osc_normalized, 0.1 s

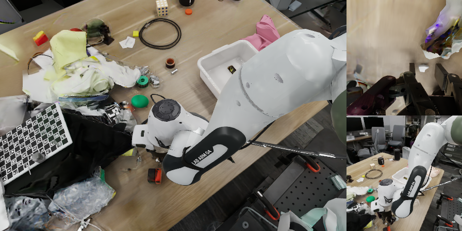R 519 315 13, -1 17 -99, -100 -4 0, 30. Camera 310 406 826, 35 -28 -89, -62 -78 0

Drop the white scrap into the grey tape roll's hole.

[0.000, 0.000, 0.000, 0.000, 0.000, 0.000, 1.00]
